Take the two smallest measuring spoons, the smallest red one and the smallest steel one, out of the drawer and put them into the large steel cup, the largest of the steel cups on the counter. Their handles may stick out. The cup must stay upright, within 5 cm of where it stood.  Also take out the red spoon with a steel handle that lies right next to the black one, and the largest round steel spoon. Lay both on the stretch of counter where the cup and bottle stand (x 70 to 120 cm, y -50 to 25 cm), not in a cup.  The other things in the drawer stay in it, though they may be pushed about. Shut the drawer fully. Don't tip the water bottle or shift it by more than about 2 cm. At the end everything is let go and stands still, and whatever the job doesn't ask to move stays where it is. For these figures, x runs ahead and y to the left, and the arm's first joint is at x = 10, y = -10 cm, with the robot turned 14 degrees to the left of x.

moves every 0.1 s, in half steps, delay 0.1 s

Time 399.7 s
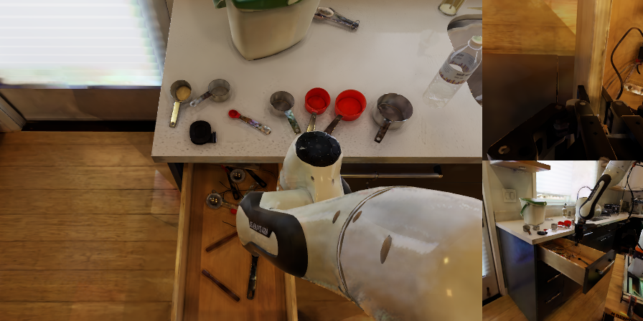C564 R529699305500600502400500500015e537549226

R507500439
R506500449
R505500459
R505500462
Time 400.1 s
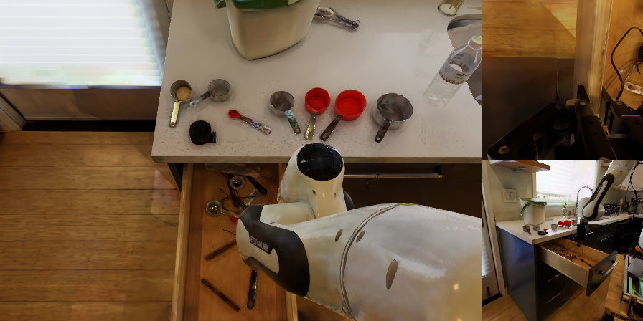C564 R529699302500600502400500500015e537548223

R506500461494502499490
R506500461494502499490
R506500461494502499490
R506500461494502499490
R506500461494502499490
R506500461493502500490
R506500480493502500524
R505500497493502500523
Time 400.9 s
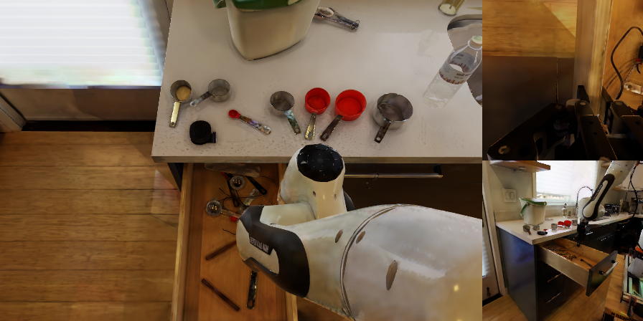C564 R529699302500600503400500500015e537548223

R505488497494500499523
R501478502494500499515
R491446501
R485416502494500499495
